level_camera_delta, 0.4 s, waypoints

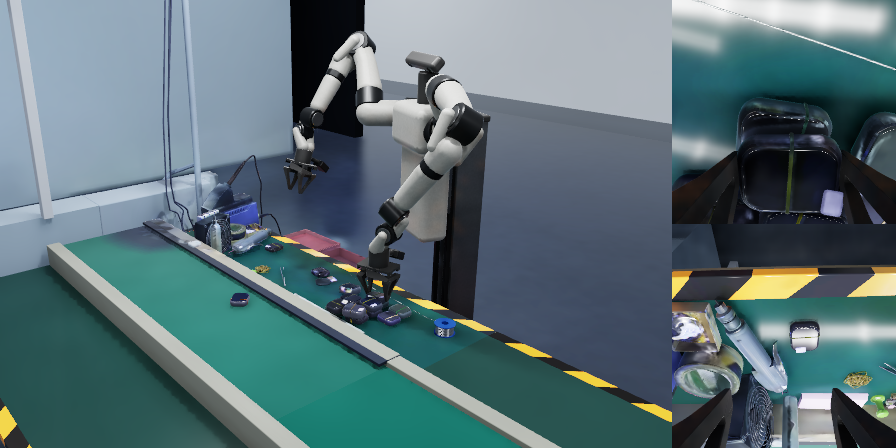R -136 660 2159, -24 95 -19, 64 1 -77, 56. L 114 805 1646, 0 100 0, 82 0 -57, 56. Camera 842, 0 34 94, 100 0 0

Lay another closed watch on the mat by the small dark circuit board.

R499500500500500500501 L501473505500500500459
